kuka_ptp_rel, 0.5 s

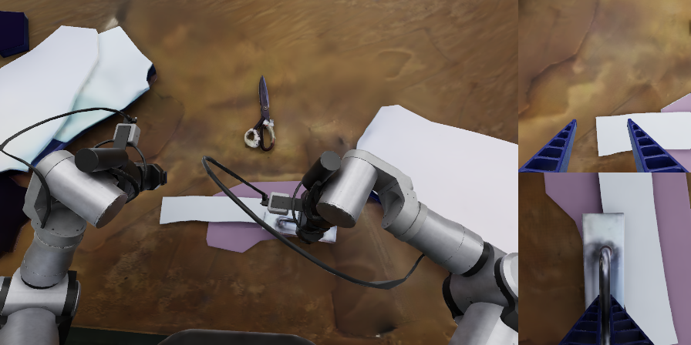R joints -65 -56 49 -107 -81 86 -110, 370 -129 80, 3 24 -97, 99 -14 -1, 9. L joints -40 39 -5 -118 38 109 56, 459 234 147, 51 -3 -86, -2 -100 3, 55. Camera 165 -38 840, 41 2 -91, 4 -100 0

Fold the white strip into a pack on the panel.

R: PTP_REL {A1 8.92, A2 -13.13, A3 -4.31, A4 -8.02, A5 -4.83, A6 -3.81, A7 -8.19}
R: GRIP(0.0)
L: PTP_REL {A1 -9.89, A2 7.77, A3 -14.79, A4 17.92, A5 18.14, A6 -0.05, A7 -7.90}
L: GRIP(30.9)
